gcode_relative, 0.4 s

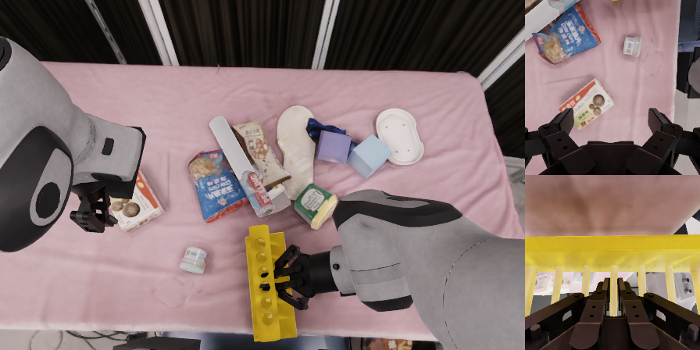R 222 -10 87, -16 83 -54, -99 -17 3, 9. L 327 253 296, -1 1 -100, -100 1 1, 85. Camera 164 4 845, 36 2 -93, 7 -100 1

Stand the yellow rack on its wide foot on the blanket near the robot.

T1 G91 G1 X3.2 Y0.5 Z-18.7 A-0.1 B0.1 C0.0 S0.5
